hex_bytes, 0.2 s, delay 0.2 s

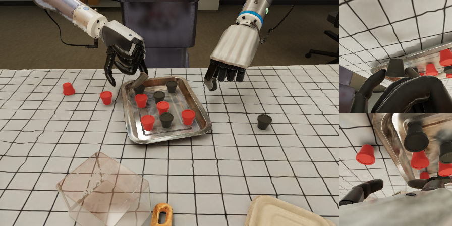R -107 299 487, -8 80 -60, 99 2 -11, 38, tips 0 94 120, -10 128 143, -23 81 103, -33 82 79, -50 83 72. L 105 301 508, -58 78 23, -36 2 -93, 29, tips 15 93 117, 37 118 140, 35 78 87, 45 82 71, 57 85 57. Camera 362, 0 62 79, 100 -1 0

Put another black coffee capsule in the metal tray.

85D57A80C8D97549139318008008008008008008008008008008008008008008007878FE88380E736824E6B800800800800800800800800800800800800800800800
